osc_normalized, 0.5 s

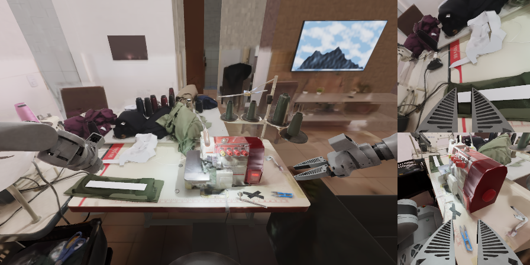R 374 -386 163, 32 67 -67, 90 -44 0, 54. L 425 482 156, 61 31 -73, -8 -89 -44, 29. Base. Camera -117 26 645, 86 0 -51, 0 -100 -1

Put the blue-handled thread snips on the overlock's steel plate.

[0.012, -0.006, -0.021, -0.006, -0.007, -0.015, 0.10, -0.003, 0.006, 0.003, 0.001, 0.000, 0.001, 0.50, 0.000, 0.000, 0.000]
